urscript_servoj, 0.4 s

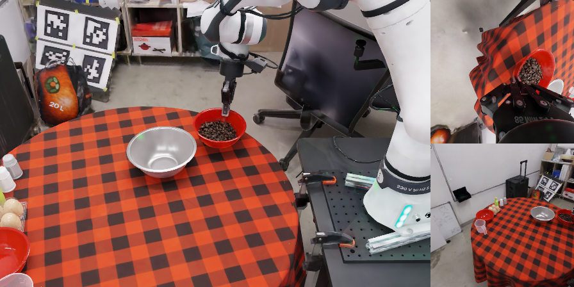R joints -27 36 -26 -110 41 121 -63, 411 -381 78, 13 39 -91, 23 88 41, 7. Camera 458 729 889, -1 -76 -65, -100 1 0
servoj([-0.4687, 0.6238, -0.4475, -1.9122, 0.7133, 2.1154, -1.1007])
rq_move(235)

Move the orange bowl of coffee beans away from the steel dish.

servoj([-0.3998, 0.4619, -0.4679, -1.9182, 0.6118, 2.0024, -0.9262])
rq_move(255)
